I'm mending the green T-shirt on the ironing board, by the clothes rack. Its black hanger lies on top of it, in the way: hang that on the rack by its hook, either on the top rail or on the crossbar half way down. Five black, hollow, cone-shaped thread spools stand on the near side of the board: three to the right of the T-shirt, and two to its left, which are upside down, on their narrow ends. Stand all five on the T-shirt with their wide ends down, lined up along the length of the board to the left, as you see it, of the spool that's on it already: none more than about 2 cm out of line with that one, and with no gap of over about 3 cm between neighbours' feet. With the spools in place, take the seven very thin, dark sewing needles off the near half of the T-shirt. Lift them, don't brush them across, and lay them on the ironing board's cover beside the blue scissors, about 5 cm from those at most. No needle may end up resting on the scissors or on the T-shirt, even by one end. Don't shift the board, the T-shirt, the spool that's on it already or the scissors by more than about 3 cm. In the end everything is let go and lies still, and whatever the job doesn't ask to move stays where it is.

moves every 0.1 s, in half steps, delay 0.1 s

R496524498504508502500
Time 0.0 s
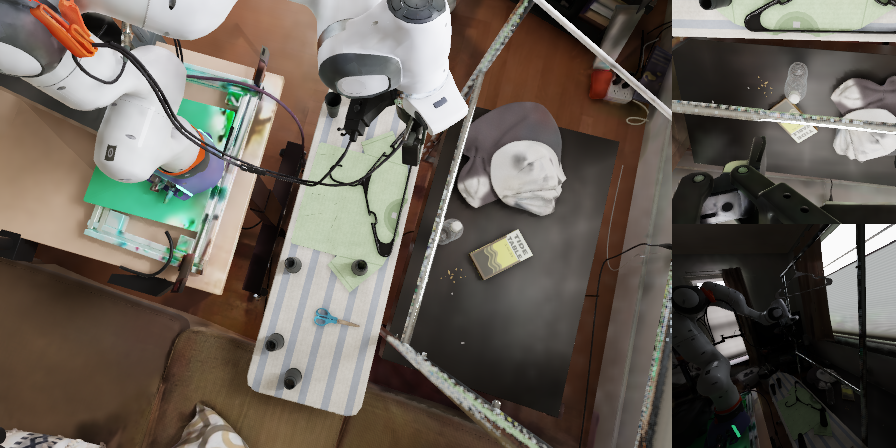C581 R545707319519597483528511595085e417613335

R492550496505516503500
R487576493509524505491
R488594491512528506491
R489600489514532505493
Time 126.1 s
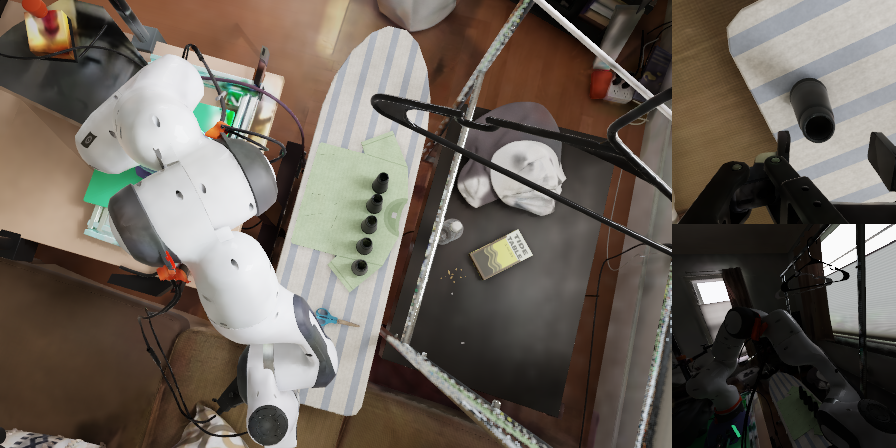C581 R474789193498600499565502576055e458646278

R503508495502496496500
R502506496
R502504499
hold
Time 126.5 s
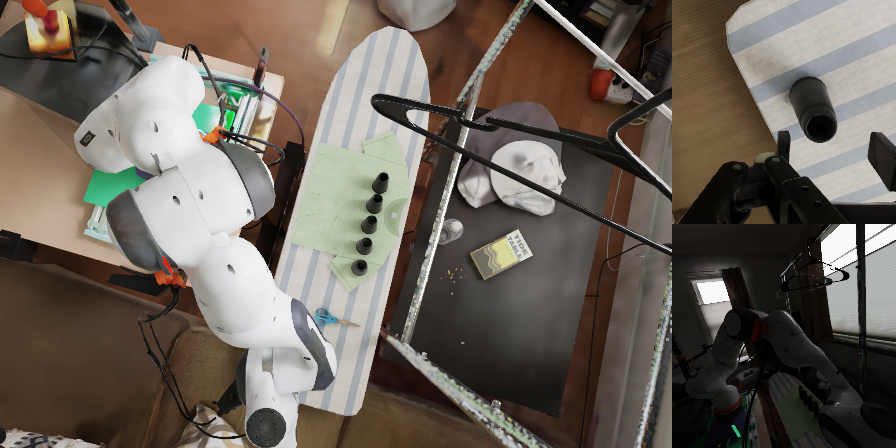C581 R474790192500600500564500577055e457647277

R504500502
R504498502
hold
hold
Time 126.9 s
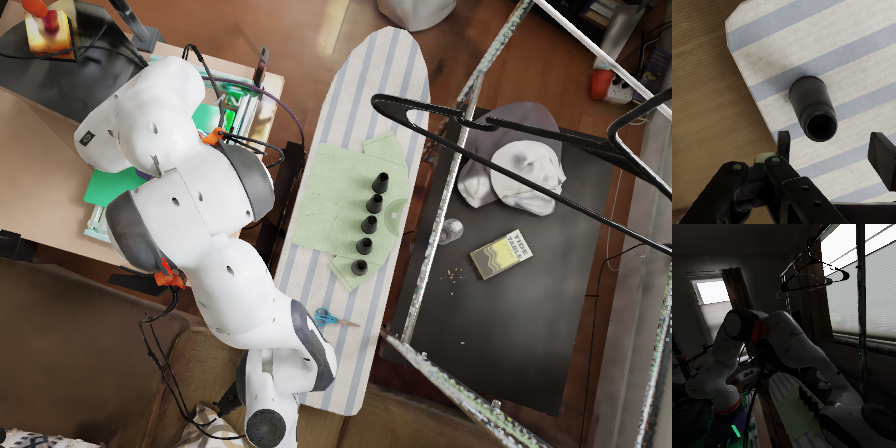C581 R474791192500600500564500577055e457648276

hold
R501520502
R503540500
R502560499
R502572493
R500568487
R500558484
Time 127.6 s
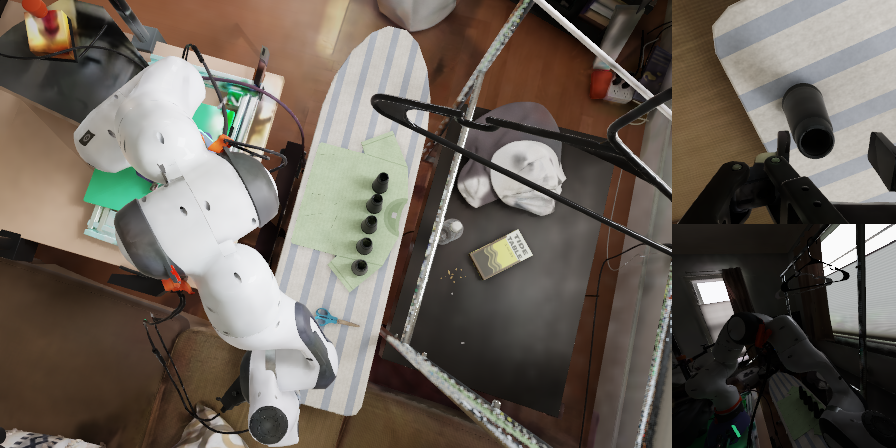C581 R475799194500600502564498577055e458652274

R502546483
R502538483
R503524485494500499493
R502516486494500499493
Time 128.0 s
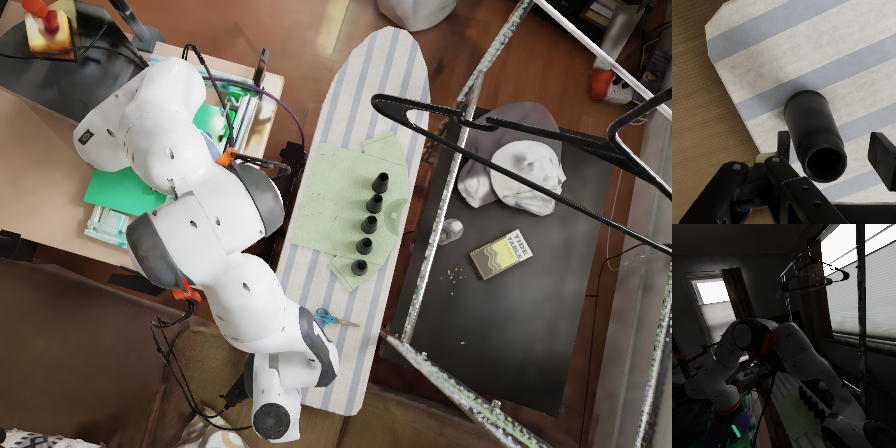C581 R475805193499600503564498577053e460656272

R502508486494500499495
R501504489
R501502489
R500504490
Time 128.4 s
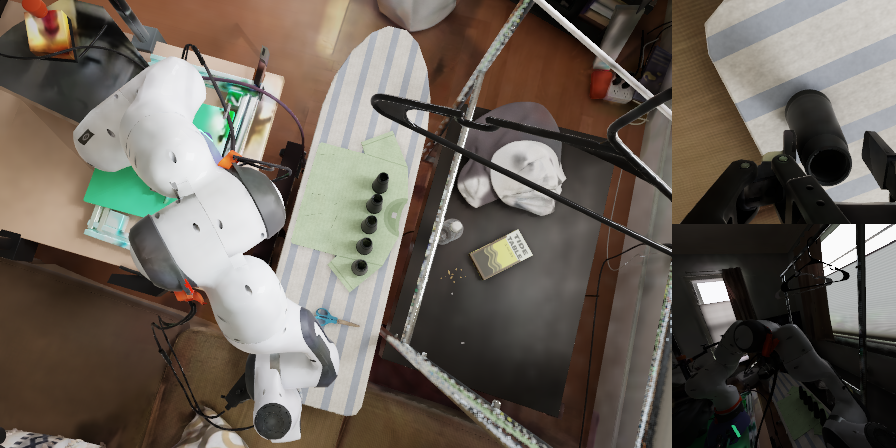C581 R475805193499600502564499577047e460657271

R499504493
R499504496
hold
hold
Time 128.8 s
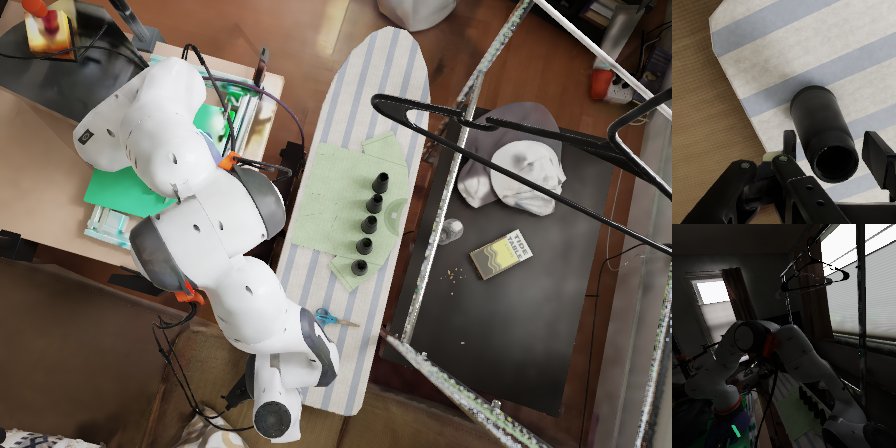C581 R475806192499600500564500577047e460658271

R500498500500500500460
R500498500500500500460
R500498500500500500460
R500498500500500500465
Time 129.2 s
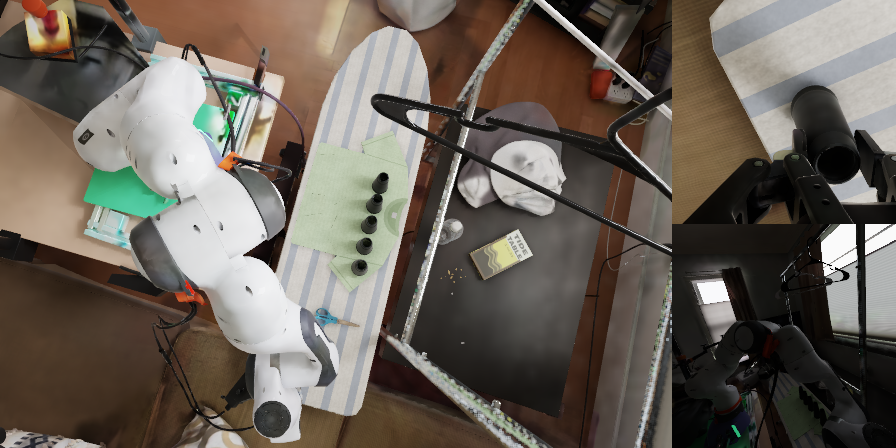C581 R475806191500600500564500577033e460658271

R501498502502500499467
R501498502502500499467
R500498500500500500467
R500498500
R501498502
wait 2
R501474504
R502448509
R508442537
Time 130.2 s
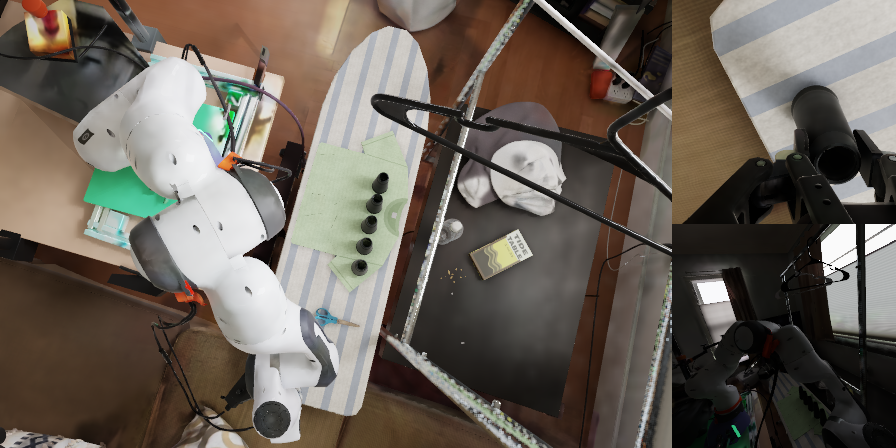C581 R475805191500600499564500577033e460656272

R513442569
R513450601
R513464617
R511474621
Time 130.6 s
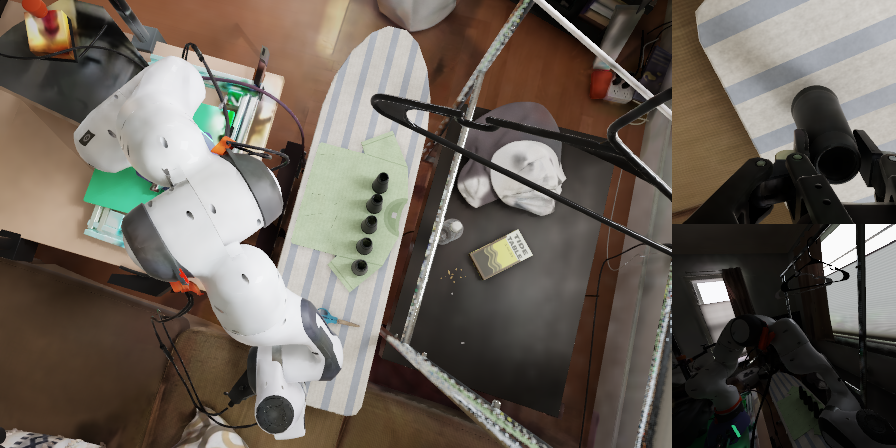C581 R480799199501600500562499578033e460651277

R508482621
R503484597e495452545
R504484596e492454542
R507484596
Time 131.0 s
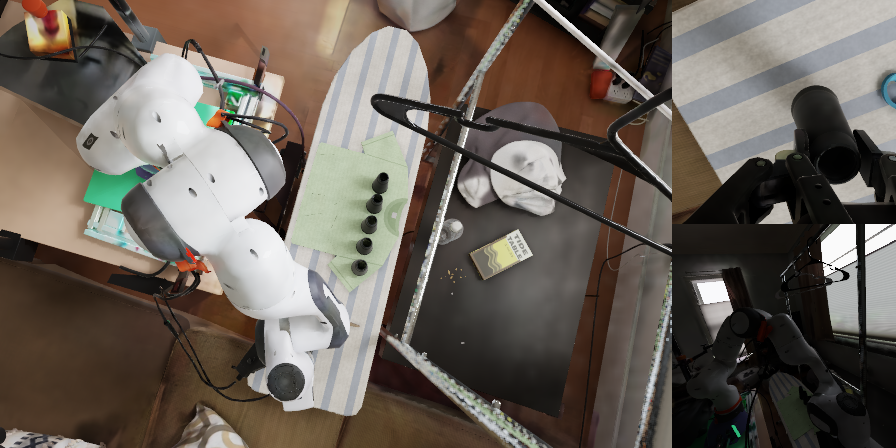C581 R483799213501600501562499578033e461645283

R507484603
R506484589
R509484592
R511484595
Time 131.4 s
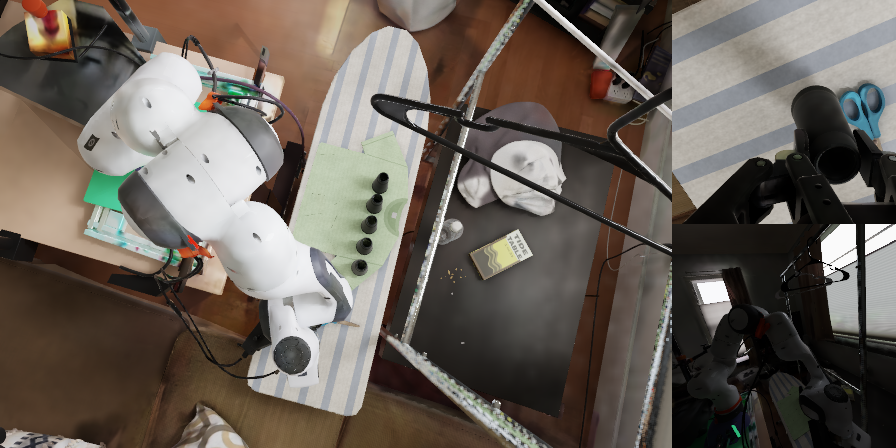C581 R486798224500600501562499578033e462641287

R512484603
R508484588
R508484591
R509484592
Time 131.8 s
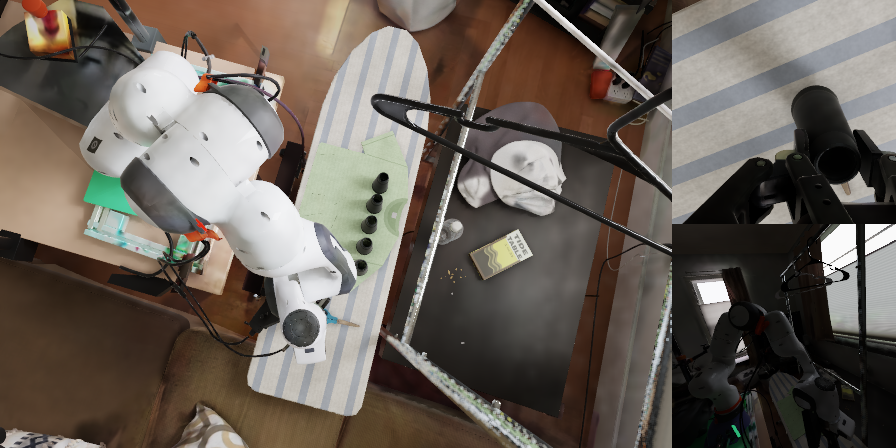C581 R489798236500600501562500579033e463639293

R511484601
R508486585
R509486589
R510486591
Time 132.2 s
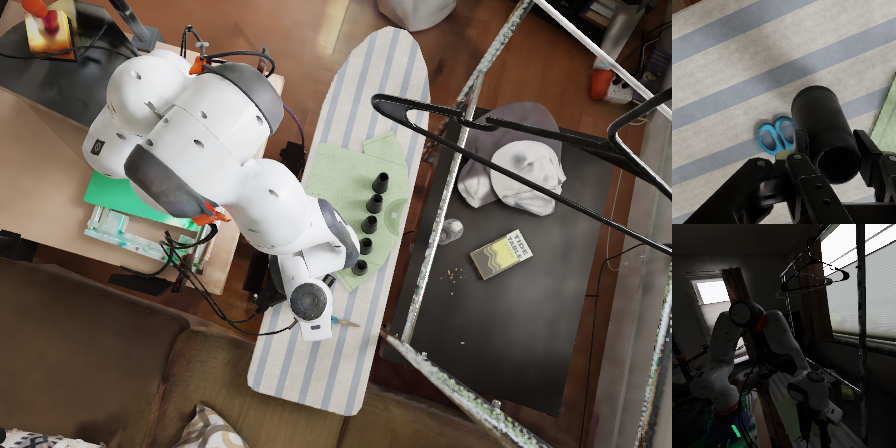C581 R492798248500600501562500579033e464636298

R511486598
R507486583
R508486585
R508484588
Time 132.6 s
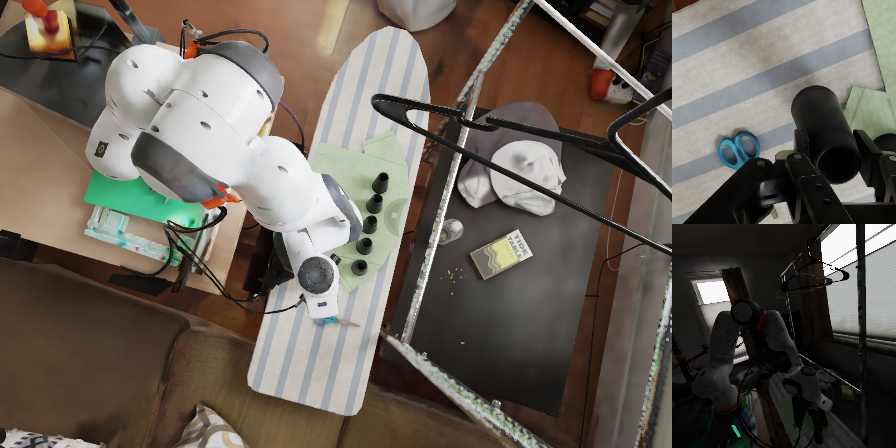C581 R496798260500600501562500579033e465635303

R510486597
R507486583
R508486585
R508486585
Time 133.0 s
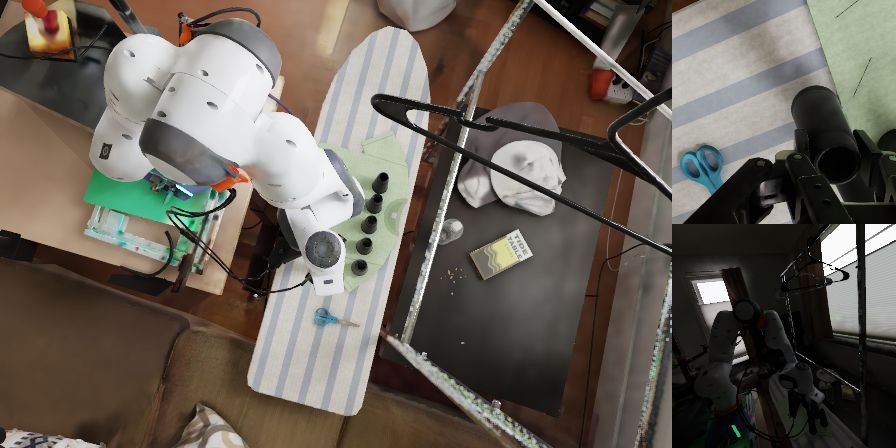C581 R499798273500600501562500579033e466633309

R510486594
R506486579
R506486582
R507488583
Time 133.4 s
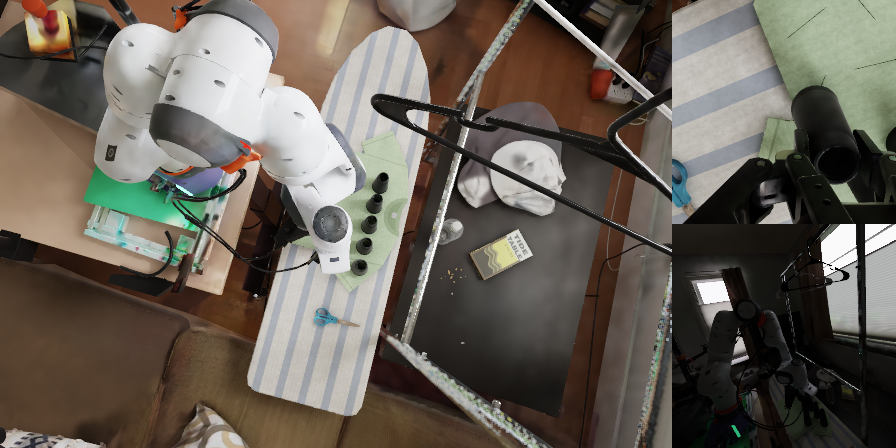C581 R502797284499600501562500579033e467633315

R509488592
R506488579
R507488581e489486541
R509488582e488486543
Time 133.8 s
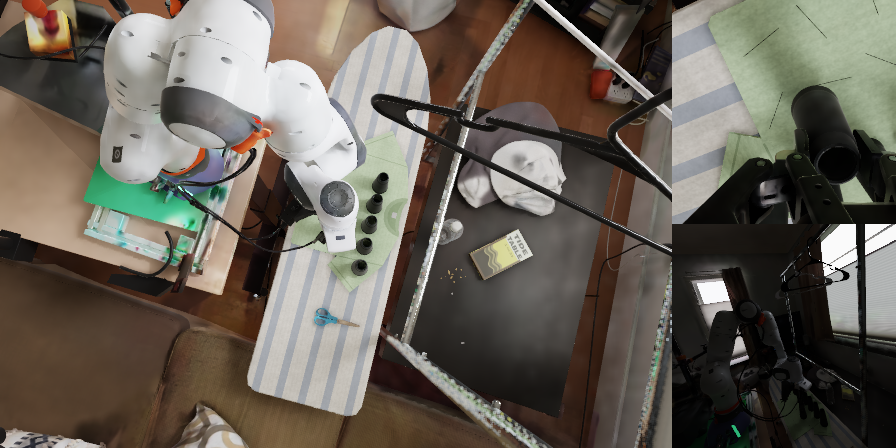C581 R505797297500600501562500578033e468632321

R509488589
R504488573
R505488578
R506488579
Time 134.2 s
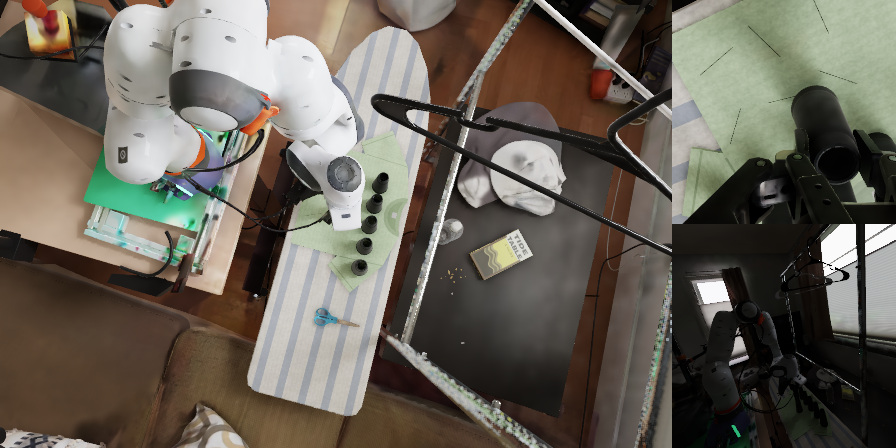C581 R509797309500600501563499578033e468632328

R509488587
R504490570
R507490571
R511490573
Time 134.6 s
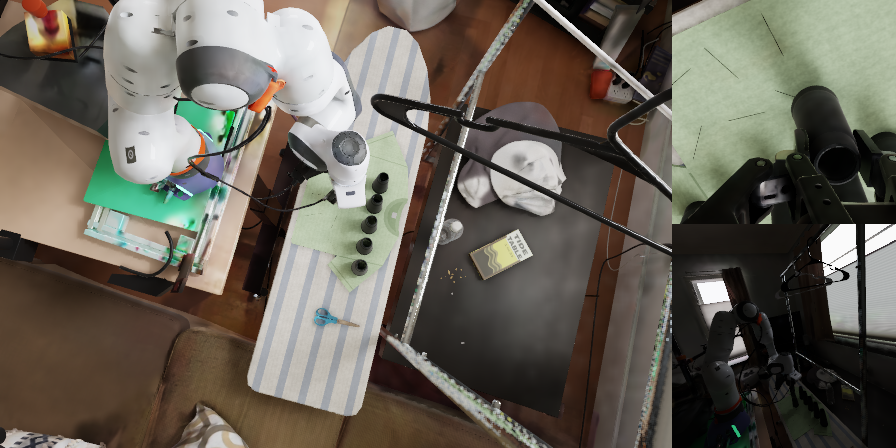C581 R511797321500600501562500578033e467632335

R516490579
R513492569
R518494572
R524496573
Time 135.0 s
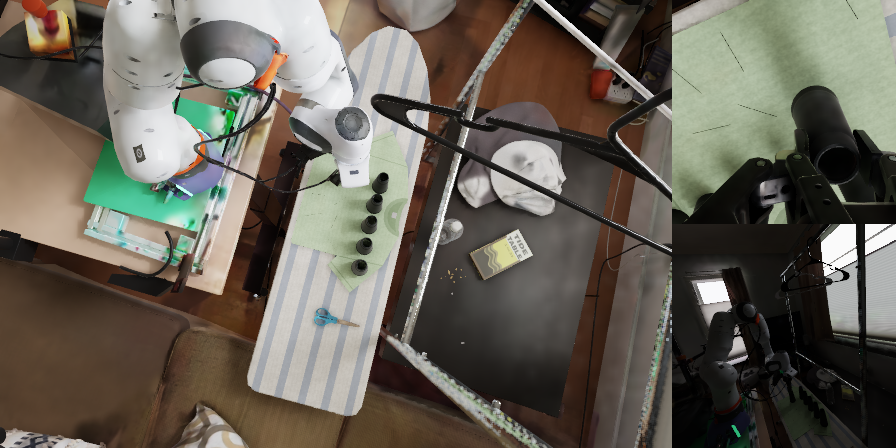C581 R514796333501600500563499578033e466632342

R532498579
R527502563
R543508548
R557512531498504504490
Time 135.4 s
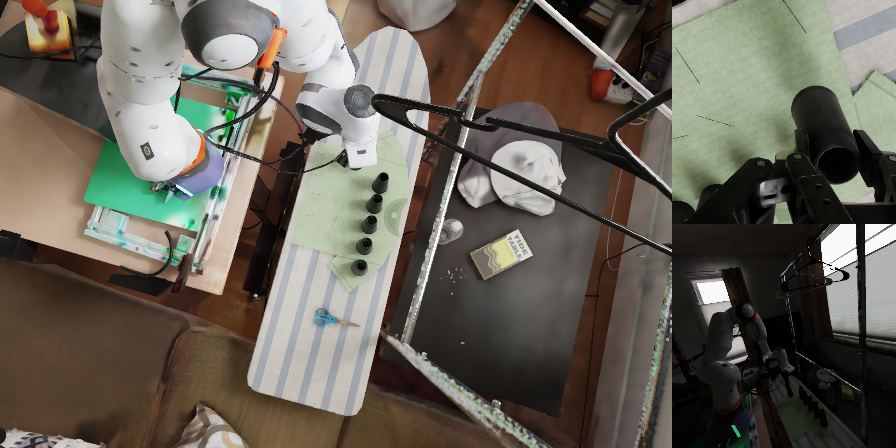C581 R519795344502600501563498578033e465632347

R563514519497504505490
R576518499497504505490
R577520485497502505490
R574520478497502505490
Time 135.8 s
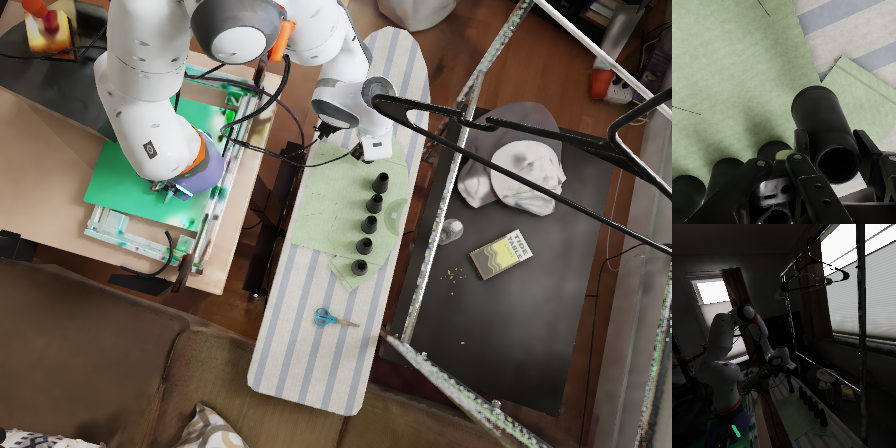C581 R530795346502600502563497578033e468635350

R561528475497502505490
R548534477497502505490
R535538480498502507490
R525536483498500507490
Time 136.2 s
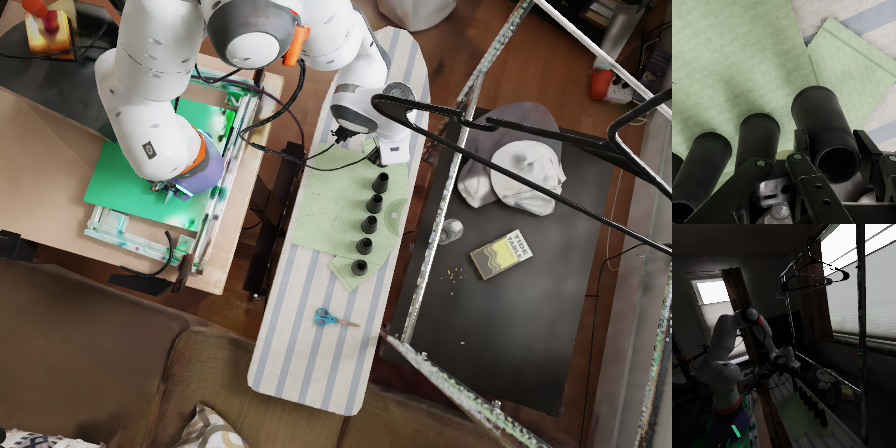C581 R539797344503600501564497577033e472640350

R514534489498500507490
R506530495498500507490
R500530497498498507490
R497528500
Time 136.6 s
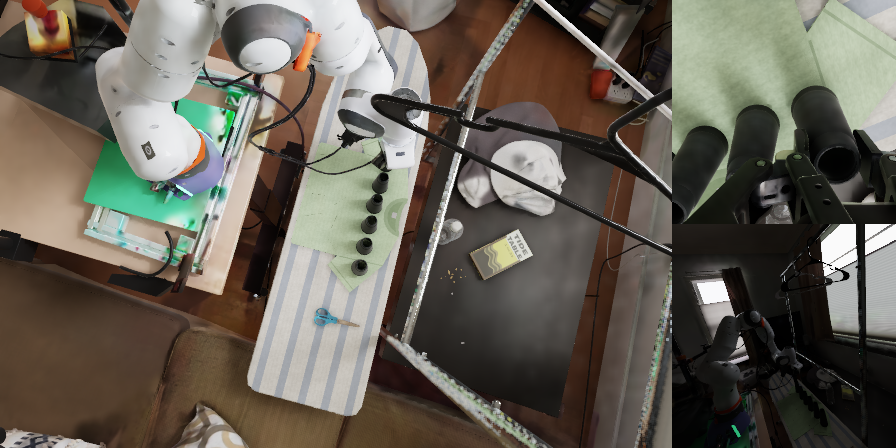C581 R541801342502600500564499577033e475643351

R497528500
R498526497
R498520497
R499514496
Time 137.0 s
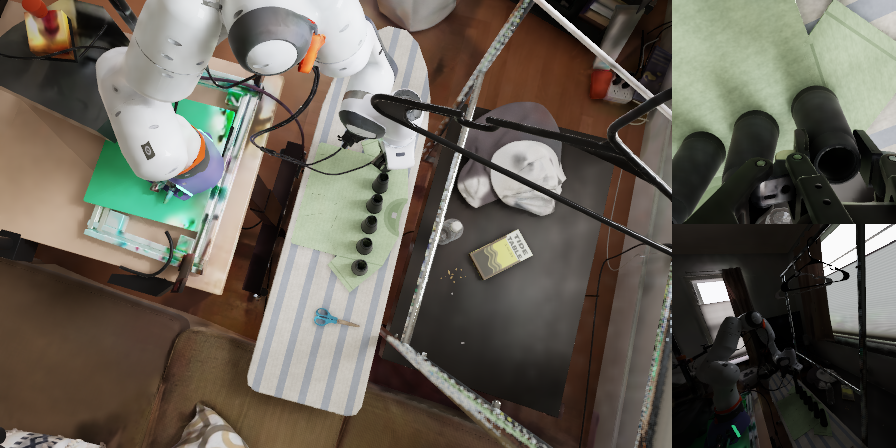C581 R541804343501600500564499577033e477645351

R499510496
R500508497
R498506497
R498506497
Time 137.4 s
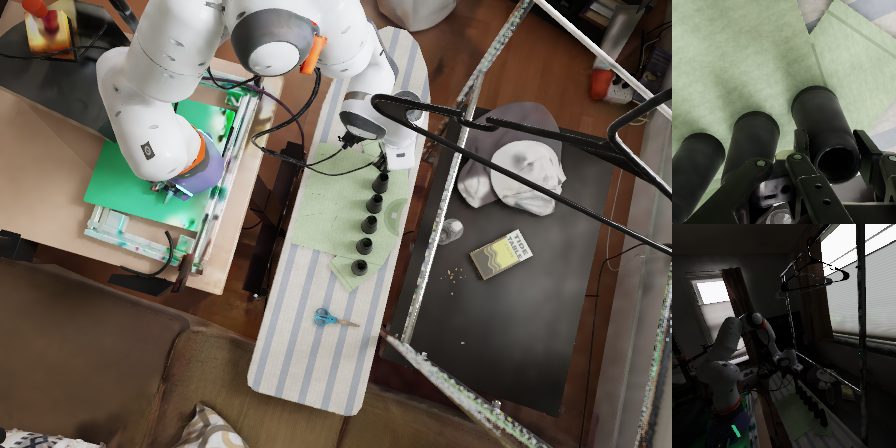C581 R541805343500600500564500577033e477646351

R498504497
R497504500
R497504500
R497504500
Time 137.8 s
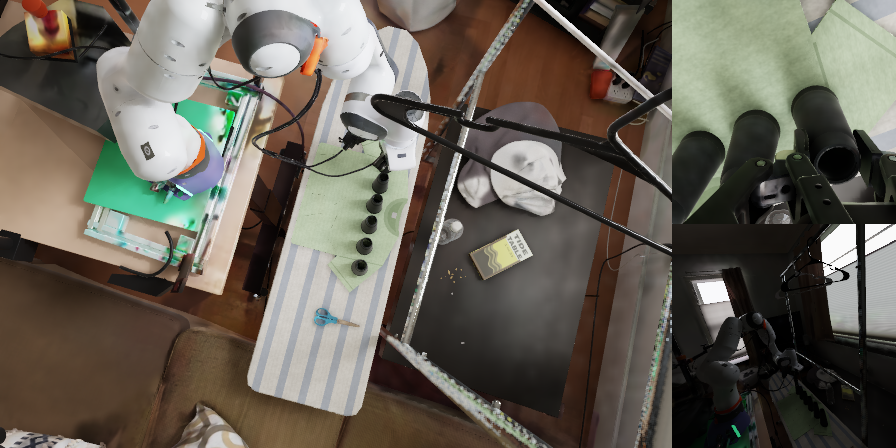C581 R541805342500600500563500578033e478646351

R497504500
R497504500
R497504500
R497504500
